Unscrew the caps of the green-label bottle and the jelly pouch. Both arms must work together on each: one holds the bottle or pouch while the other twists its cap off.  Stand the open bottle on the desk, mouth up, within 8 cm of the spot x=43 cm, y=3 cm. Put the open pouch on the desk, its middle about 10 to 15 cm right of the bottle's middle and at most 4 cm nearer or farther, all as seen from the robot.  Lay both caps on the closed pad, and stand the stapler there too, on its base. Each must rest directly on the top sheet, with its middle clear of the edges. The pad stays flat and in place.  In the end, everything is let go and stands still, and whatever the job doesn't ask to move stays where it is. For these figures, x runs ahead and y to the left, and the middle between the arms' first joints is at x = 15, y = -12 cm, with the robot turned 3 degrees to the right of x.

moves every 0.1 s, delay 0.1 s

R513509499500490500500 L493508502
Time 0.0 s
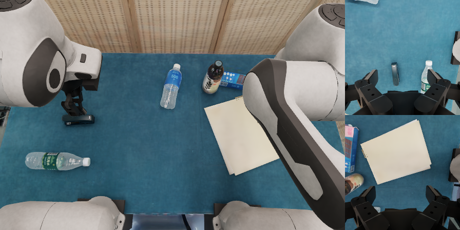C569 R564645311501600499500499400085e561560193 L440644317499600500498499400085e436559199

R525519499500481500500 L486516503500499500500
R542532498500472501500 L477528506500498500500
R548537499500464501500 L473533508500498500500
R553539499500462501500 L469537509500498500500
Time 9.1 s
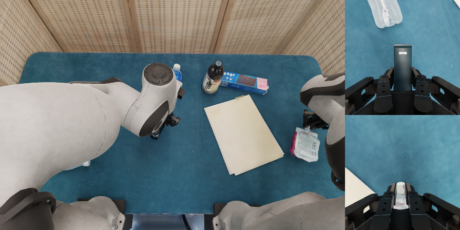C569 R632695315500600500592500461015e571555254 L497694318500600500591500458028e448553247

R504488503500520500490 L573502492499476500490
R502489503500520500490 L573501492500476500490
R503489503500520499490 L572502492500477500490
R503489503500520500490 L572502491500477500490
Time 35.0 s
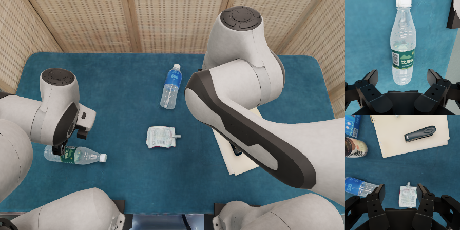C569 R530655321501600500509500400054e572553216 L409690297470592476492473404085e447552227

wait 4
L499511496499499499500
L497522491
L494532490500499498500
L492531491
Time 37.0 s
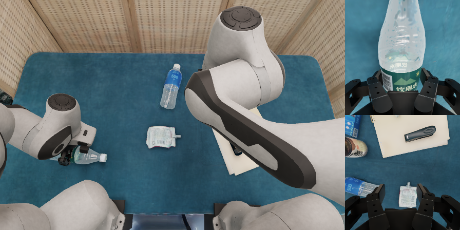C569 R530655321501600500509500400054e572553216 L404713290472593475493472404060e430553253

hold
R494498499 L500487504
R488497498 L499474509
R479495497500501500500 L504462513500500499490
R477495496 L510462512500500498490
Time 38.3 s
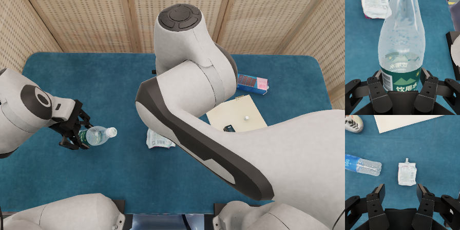C569 R501650316500600501504501400054e566552221 L431691301547586479485484402059e434551238

R467498495499504499500 L540488515502496467490
R468498495500506500500 L539488514502496467490
R469499494500508500500 L539488514502496468490
R468500495500509500500 L538489514503496468490
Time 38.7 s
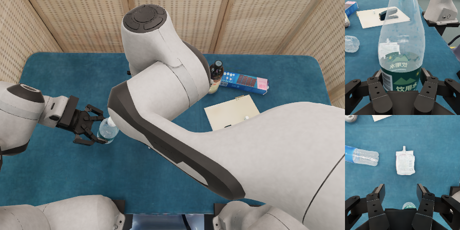C569 R488649314500600500497500400054e561551226 L448686306583554485486493401059e428554254

R468501496500509499500 L530503511502497476490
R468502496500510499500 L522517508501497485490
R469502495500510499500 L514523505501499494490
R469502495500509499500 L509521503
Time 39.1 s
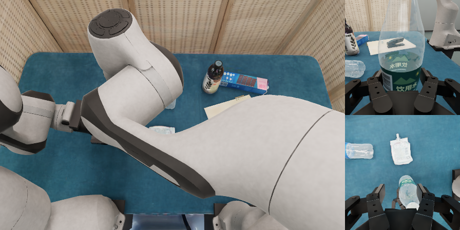C569 R476650312500600500484500401054e557551230 L459688308595528489489498401059e424561273

R472503496500508500500 L502517503
R476503497500508500500 L501514503
R481502498500506499500 L501507502
R483502498500504499500 L501501503
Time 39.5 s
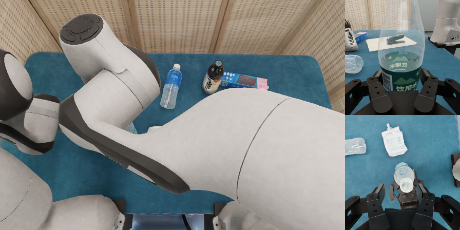C569 R464651310499600500470500405054e552552235 L462696308596526489489499401059e423567281

R491501499 L501500502
L501500502
hold
hold
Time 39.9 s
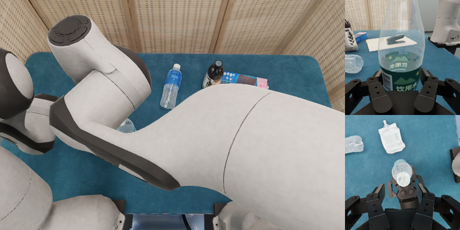C569 R461651310500600500468500405054e550552237 L462696309596526489489499401059e423567281

hold
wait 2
R500508498
R501517496
R501522497500500500491
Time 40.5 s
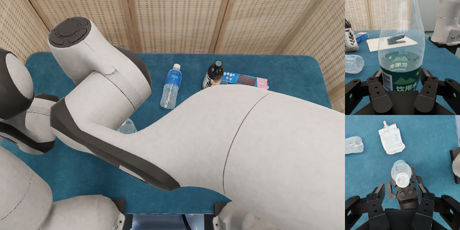C569 R461653309500600500468500405054e550552238 L462696309596526489489499401059e423567281

R500521499501500500491
R499517500501500500494
R499517500
R499510500500500501460
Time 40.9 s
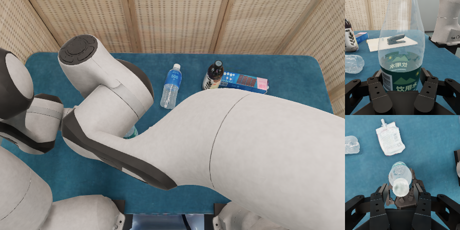C569 R462661308501600500468500405045e548553239 L462696309596526489489500401059e423567281

R499503501500500501460
R500499501500500500460
R500499500499500500467
R500499500499476500471
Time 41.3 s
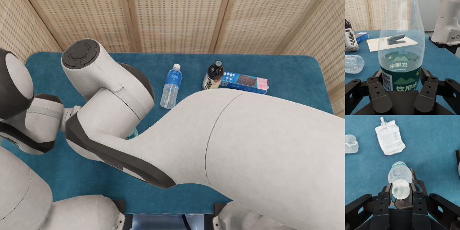C569 R461663308500600500468500405029e548553240 L462696309596526489489500401059e423567281

R500499500500456500471
R500499500500470500471
R500499500500468500490
R500499500500454500490
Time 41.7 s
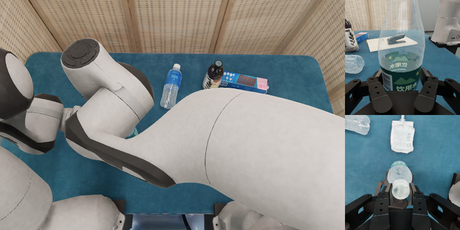C569 R461663308501600500516500401029e548553240 L462696309596526489489500401059e423567281

R500499500499469500490
R500498500499468500490
R500498499500455500490
R500498499499470501490
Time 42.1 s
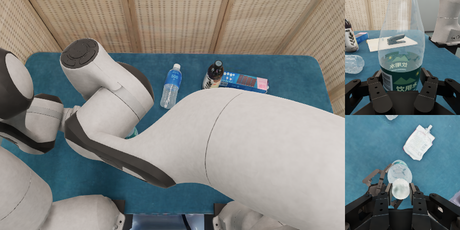C569 R461663308501600501569500427029e548553240 L462696309596526489489500401059e423567281

R500499499499468500490
R500500499500454500490
R500500499499470500490
R501501499499468500490
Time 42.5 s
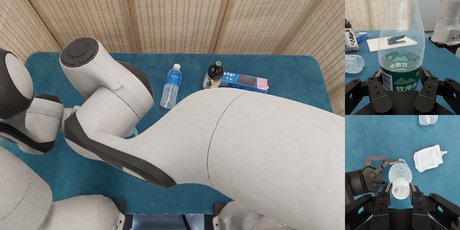C569 R461662308500600501596500471029e548553240 L462696309596526489489500401059e423567281

R501501499500454500490
R501502498499469500490
R501502499499468500490
R501501499500455500490
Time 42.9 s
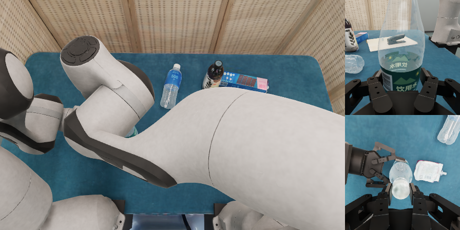C569 R461661308500600500596500526029e548553240 L462696309596526489489500401059e423567281

R501501499499470500490
R501494499499492500490
R501487499
R501481499
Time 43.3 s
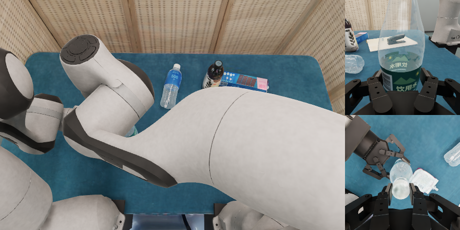C569 R461661308500600500582500557029e548553240 L462696309596526489489500401059e423567281

R501480499
R500490499
R499498499
R499503500
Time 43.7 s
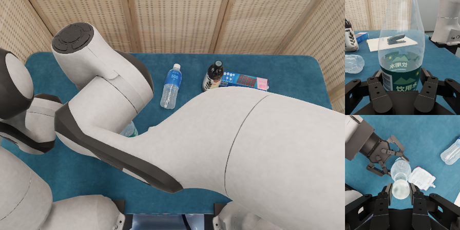C569 R461654308500600500582500557029e551552238 L462696309596526489489500401059e423567281

hold
hold
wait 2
R514498502
R529496505
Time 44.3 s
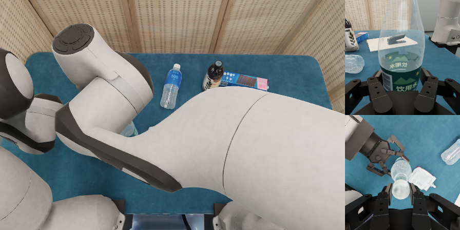C569 R462654308500600500582500557029e551552237 L462696309596526489489500401059e423567281

R549497506 L500500500500500500526
R556499505500501500490 L500500500500500500526
R561510503500508500490 L500500500500500500526
R563517503501513500490 L500500500500500500519
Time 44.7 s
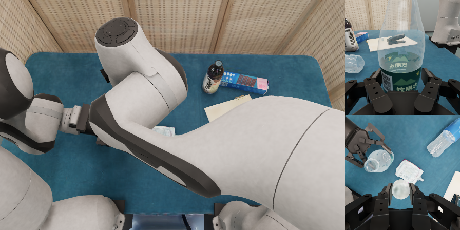C569 R482654311500600499584500554029e560551230 L462696309596526489489499401071e422567281

R564523502501513500490 L489497501500500500510
R564524501501513500490 L478495502
R564523502501514500490 L470492503
R564524502501514500490 L471492503
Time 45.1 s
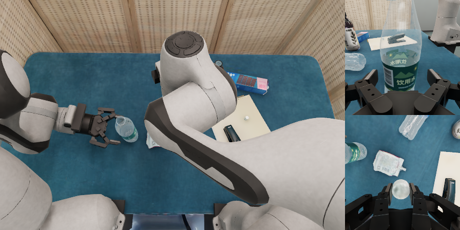C569 R509663312500600499593500536029e568552220 L456695310596526490489500401085e421567281

R563523502501513500490 L474493503
R563523502501513500490 L474493503
R564523502501513499490 L473493503
R564524502501513499490 L473493503
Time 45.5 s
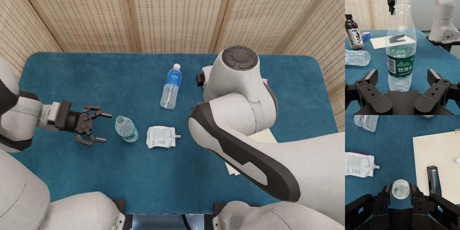C569 R536673313499600500599501515029e571553215 L445692311596526490489500401085e417567280

R563524502501514500490 L485496502
R563524503500513500490 L497499501
R564525503500513499490 L503501500
R564524503500513499490
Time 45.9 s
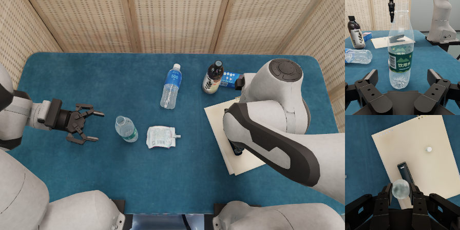C569 R563683313499600500600501493029e570552218 L439691311596526489489500401085e415568280

R557529502500512499490
R551533503500512500490
R529542503500506499490
R512547503
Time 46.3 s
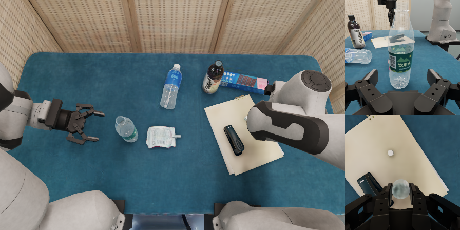C569 R584694313500600500597500476029e569551231 L439691311596526489489500401085e415568280

R498541502
R499533502
R501520502
R500515501
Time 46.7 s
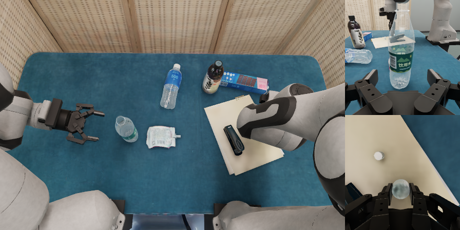C569 R587712314501600499597499475029e567555256 L439691312596526489489500401085e415568280

R499506501
hold
hold
hold
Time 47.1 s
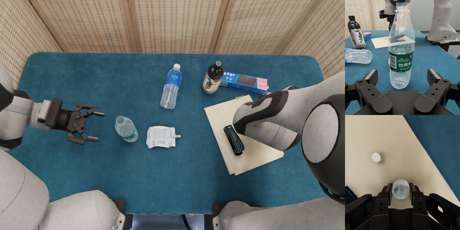C569 R587715314501600500597499476029e566557261 L439691312596526489489500401085e415568280

hold
R500500500500500501521
R500500500500500501521
R500494500500500500521
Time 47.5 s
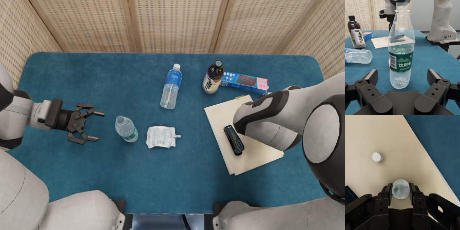C569 R587715314500600500597500476032e566557260 L439691312596526489489500401085e415568280

R499487501500500500514
R499479499500500500505
R500475498
R501466498
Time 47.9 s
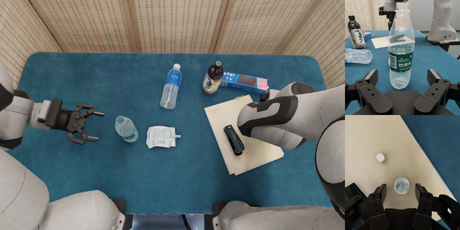C569 R587709314500600500597500476050e568554251 L439691312596526489489499401085e415568280

R500459499
R501453499
R501454498
R500463499
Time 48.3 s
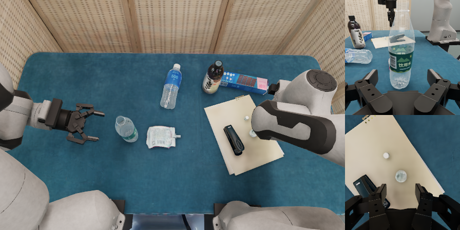C569 R587694314500600500597500476050e571551231 L439691312596526489489499401085e415568280

R500470500
R500486500
R500496500
R500503499
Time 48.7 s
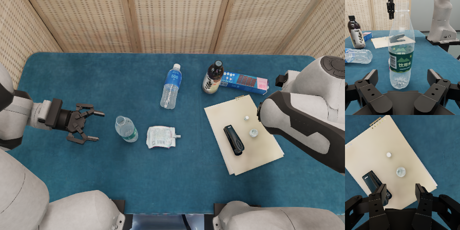C569 R587681314500600500597500476050e571553217 L439691312596526489489499401085e415568280

hold
hold
hold
hold
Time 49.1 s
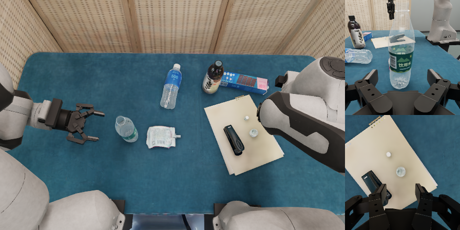C569 R587681314500600500597500476050e571552217 L439691312596526489489499401085e415568280

hold
hold
hold
hold
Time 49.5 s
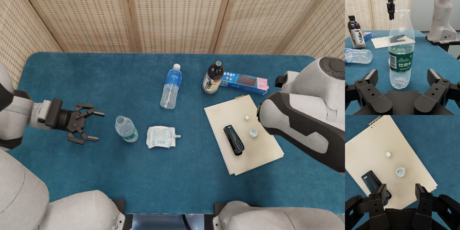C569 R587681314500600500597500476050e571552217 L439691312596526489489499401085e415568280

hold
hold
hold
hold
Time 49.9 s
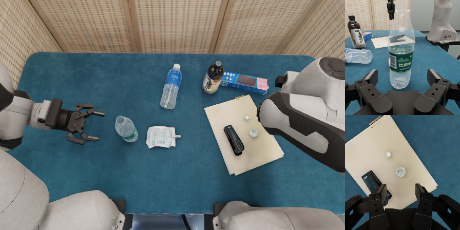C569 R587681314500600500597500476050e571552217 L439691312596526489489499401085e415568280

hold
hold
hold
hold
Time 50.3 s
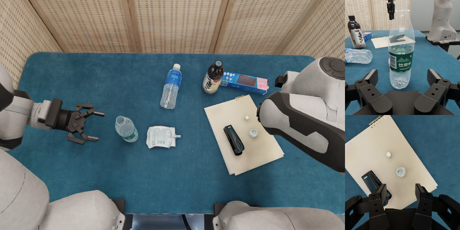C569 R587681314500600500597500476050e571552217 L439691312596526489489499401085e415568280

done
